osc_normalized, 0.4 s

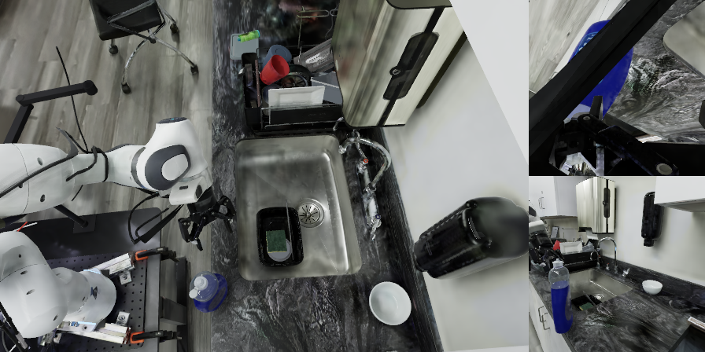R 410 80 193, 15 -60 -78, 85 48 -21, 88. Camera 515 -189 1085, 5 45 -89, 99 -12 -1

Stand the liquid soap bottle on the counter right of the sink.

[-0.168, -0.124, 0.017, -0.068, -0.196, 0.032, -1.00]
